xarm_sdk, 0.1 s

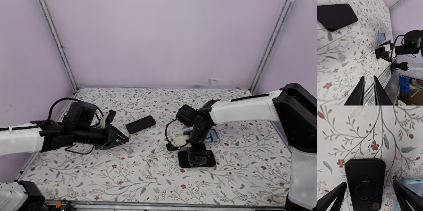R 236 -117 25, 1 12 -99, 100 8 2, 94. L 218 144 137, 32 -74 -60, -20 -67 72, 22. Camera -178 3 643, 76 2 -64, 2 -100 -1
right.set_servo_cartesian([235.6, -117.0, 25.4, 178.8, -6.6, 94.4])
right.set_gripper_position(840)
left.set_servo_cartesian([218.1, 144.0, 137.1, 129.7, -20.9, 6.9])
left.set_gripper_position(196)

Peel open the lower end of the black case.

right.set_servo_cartesian([227.4, -101.9, 37.8, 179.4, 1.8, 93.6])
right.set_gripper_position(848)
left.set_servo_cartesian([210.4, 129.5, 145.1, 122.6, -15.1, 2.5])
left.set_gripper_position(188)
